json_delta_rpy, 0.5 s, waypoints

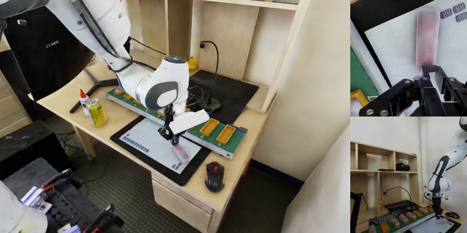R 522 -146 52, -1 1 -100, -91 41 1, 16. Camera 86 -468 632, 62 45 -64, 58 -81 -1

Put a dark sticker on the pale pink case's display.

{"arm": {"position": {"x": 4.5, "y": -1.9, "z": -7.0}, "rotation": {"roll": -0.3, "pitch": -0.2, "yaw": 0.7}, "grip": 0.00}}
